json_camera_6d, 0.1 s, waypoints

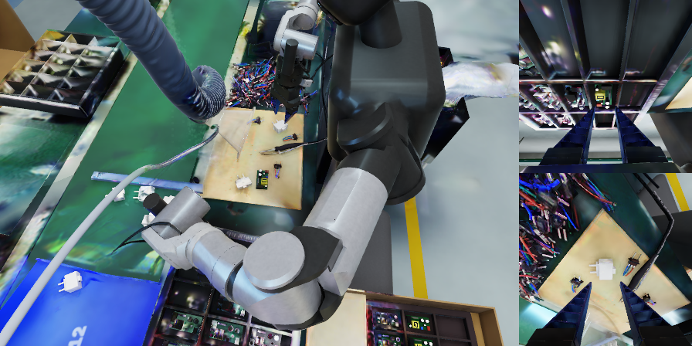R 78 -202 1133, -4 56 83, 60 67 -43, 53. L -75 249 802, 24 56 79, 18 -83 53, 40. Camera 916, 0 -54 -84
{"right": {"position": [0.078, -0.202, 1.133], "rotation": [0.800, -0.478, 0.363, 0.599, 0.674, -0.432], "gripper": 0.053}, "left": {"position": [-0.075, 0.249, 0.802], "rotation": [-0.953, -0.013, 0.304, 0.181, -0.827, 0.532], "gripper": 0.040}}

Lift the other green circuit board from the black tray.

{"right": {"position": [0.079, -0.203, 1.133], "rotation": [0.802, -0.476, 0.361, 0.596, 0.679, -0.428], "gripper": 0.054}, "left": {"position": [-0.076, 0.267, 0.824], "rotation": [-0.955, -0.004, 0.297, 0.171, -0.825, 0.539], "gripper": 0.040}}
